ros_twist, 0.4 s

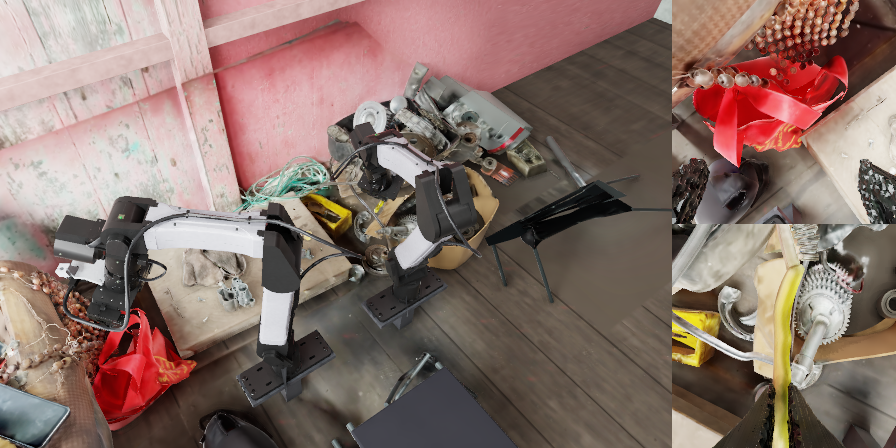R 214 -261 135, 17 -35 -92, -90 -44 0, 10. L 171 413 254, 21 26 -94, 76 -65 -1, 93. Camera -499 377 1064, 56 -38 -74, -56 -83 0

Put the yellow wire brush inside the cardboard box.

right_twist: {linear: {x: -0.117, y: -0.254, z: -0.039}, angular: {x: -0.07, y: -0.08, z: -0.72}}
right_gripper: {position: 0.000}
left_twist: {linear: {x: 0.000, y: 0.000, z: 0.000}, angular: {x: 0.00, y: 0.00, z: 0.00}}
left_gripper: {position: 0.094}
